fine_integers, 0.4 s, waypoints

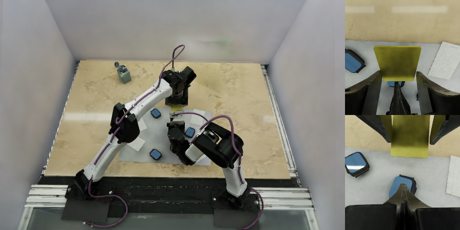R 351 -32 40, 97 13 -21, 13 -99 1, 0. L 419 -35 87, 39 -1 -92, 3 -100 3, 53. Camera -156 -34 966, 50 1 -86, 6 -100 2
35052,-3209,3959,-23744,-1616,-19279,0,41885,-3481,8659,30572,509,6205,5344

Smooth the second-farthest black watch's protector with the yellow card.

34816,-3405,2974,-24019,-1761,-19115,0,41885,-3481,8656,30573,509,6204,1260
